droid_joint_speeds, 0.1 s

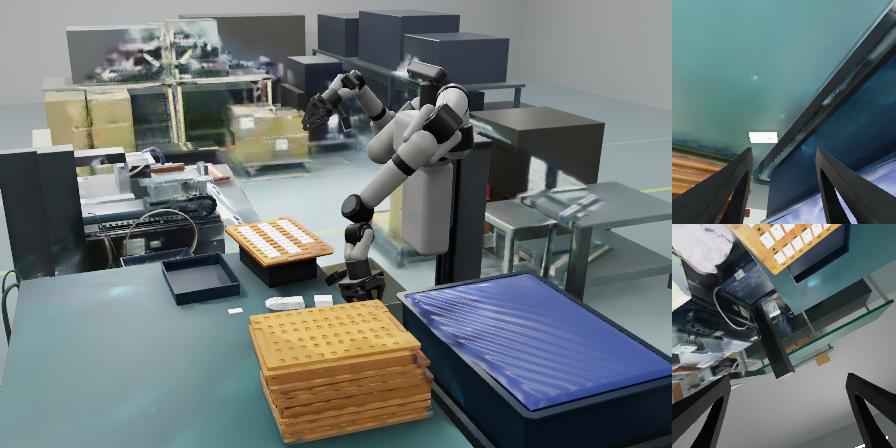R joints 47 69 126 -142 27 -41 -85, 278 -253 404, 76 3 -65, 31 86 40, 89. L joints -86 52 -113 -90 34 48 -38, 327 379 70, -14 29 -95, -90 -44 0, 48. Camera 923 1758 846, -33 -88 -34, -94 35 0

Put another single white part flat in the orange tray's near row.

[0.00, 0.00, 0.00, 0.00, 0.00, 0.00, 0.00, 0.01, 0.26, 0.06, -0.03, 0.42, -0.17, -0.37, 0.02, 0.46]
